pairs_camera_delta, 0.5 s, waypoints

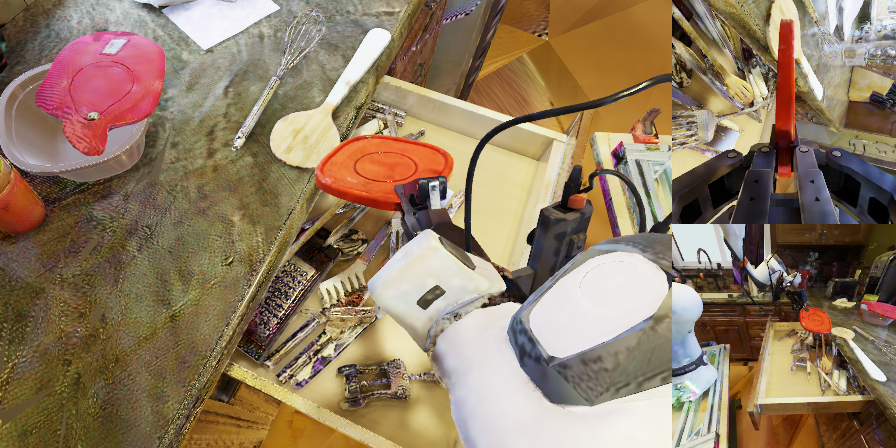R 79 -31 490, -14 -55 82, -3 -83 -56, 11. Camera 514, 0 -45 -89

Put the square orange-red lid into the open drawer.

position x=+153 y=-93 z=+118 rotation rx=-6.9 ry=+17.6 rz=+33.0 grip=-11
